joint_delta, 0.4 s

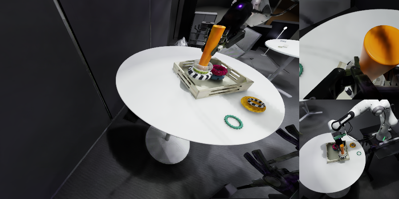R joints 7 34 -16 -97 54 103 49, 626 107 194, -12 70 -70, 99 16 -1, 40. Camera 344 496 350, 62 -30 -72, -42 -91 1

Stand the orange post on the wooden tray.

R449542491545484463461460
